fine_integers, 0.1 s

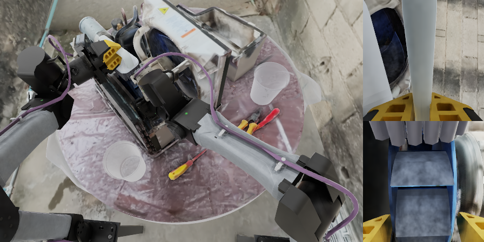R 380 130 200, 59 56 -58, 69 -73 0, 58. L 443 197 319, 65 -76 4, 8 12 99, 8. Camera 49 -21 736, 43 8 -90, 8 -100 -5
38016,13028,19965,-23502,-9371,-12125,5844,44267,19720,31916,14166,6345,4489,797

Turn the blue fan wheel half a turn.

37265,12368,18481,-23173,-9207,-12538,5693,44453,19931,31916,14118,6432,4639,0
